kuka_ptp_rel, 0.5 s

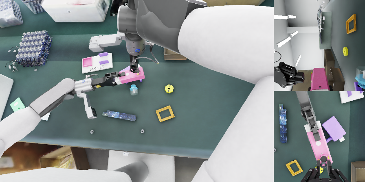R joints 113 29 -125 -90 65 45 43, 443 -78 191, 3 17 -99, 99 -13 1, 15. L joints -33 35 63 -68 65 -42 35, 430 -14 129, 22 -98 1, 1 -1 -100, 40. Camera 152 -204 737, 33 19 -92, 6 -98 -18

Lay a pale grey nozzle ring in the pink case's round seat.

R: PTP_REL {A1 -1.51, A2 -0.33, A3 -0.04, A4 0.40, A5 -0.01, A6 -0.43, A7 -1.23}
R: GRIP(0.0)
L: GRIP(27.9)
